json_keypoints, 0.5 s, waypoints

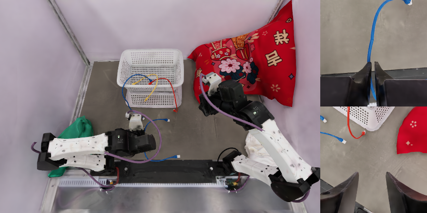R 225 -163 278, 66 41 -63, 53 -85 0, 46. L 110 115 156, 66 -14 -74, 0 -98 18, 4. Camera -160 5 951, 49 4 -87, 0 -100 -4
{"right": {"points": [146.0, -213.1, 353.3, 207.4, -135.7, 277.7, 242.2, -191.2, 277.6]}, "left": {"points": [31.8, 131.8, 244.7, 110.4, 103.5, 157.8, 110.4, 127.4, 153.3]}}

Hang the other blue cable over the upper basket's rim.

{"right": {"points": [145.8, -213.1, 353.2, 207.3, -135.6, 277.8, 242.3, -191.3, 277.7]}, "left": {"points": [47.5, 143.2, 379.1, 149.5, 109.6, 324.5, 151.4, 128.9, 319.8]}}
